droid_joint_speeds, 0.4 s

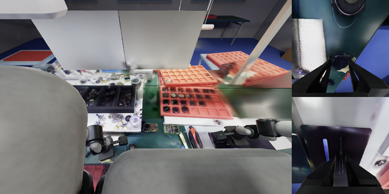R joints -37 85 -76 -100 -12 6 -35, 294 -412 22, -1 0 -100, 100 5 -1, 25. L joints -45 71 -96 -118 23 45 -7, 235 256 16, -1 0 -100, -94 -35 1, 47. Torso joints 639. Base. Camera 65 60 634, 69 0 -72, 0 -100 0

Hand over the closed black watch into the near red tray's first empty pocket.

[0.00, 0.00, 0.00, 0.01, -0.01, 0.00, 0.01, 0.87, 0.00, 0.00, 0.00, 0.00, 0.00, 0.00, 0.00, 0.58, 0.000, 0.000, 0.000, 0.000]
